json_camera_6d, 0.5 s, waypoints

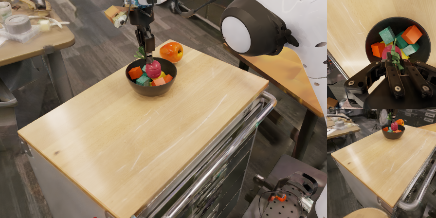R -47 -161 1045, 14 88 46, -36 -39 85, 14. Camera 686, 0 -75 -66
{"arm": {"position": [-0.047, -0.161, 1.045], "rotation": [-0.923, 0.283, -0.260, -0.358, -0.390, 0.849], "gripper": 0.014}}

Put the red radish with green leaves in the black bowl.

{"arm": {"position": [-0.049, -0.156, 1.052], "rotation": [-0.921, 0.281, -0.270, -0.369, -0.403, 0.837], "gripper": 0.050}}
